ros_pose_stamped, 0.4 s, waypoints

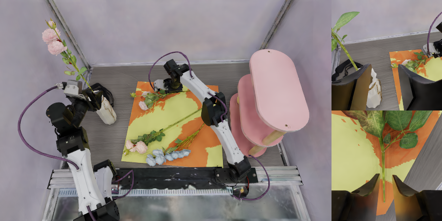R 488 -29 61, 25 22 -95, 94 18 29, 21. L 277 316 358, 98 -21 -3, -21 -98 1, 43. Camera -156 13 955, 49 2 -87, -1 -100 -3
right_pose: {position: {x: 0.4880, y: -0.0293, z: 0.0611}, orientation: {x: 0.619, y: 0.768, z: 0.163, w: 0.028}}
right_gripper: {position: 0.0214}
left_pose: {position: {x: 0.2769, y: 0.3165, z: 0.3577}, orientation: {x: 0.714, y: -0.075, z: 0.692, w: 0.078}}
left_gripper: {position: 0.0431}

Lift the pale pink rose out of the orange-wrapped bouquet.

right_pose: {position: {x: 0.4886, y: -0.0277, z: 0.0454}, orientation: {x: 0.620, y: 0.769, z: 0.156, w: 0.021}}
right_gripper: {position: 0.0223}
left_pose: {position: {x: 0.2769, y: 0.3165, z: 0.3577}, orientation: {x: 0.714, y: -0.074, z: 0.692, w: 0.078}}
left_gripper: {position: 0.0425}
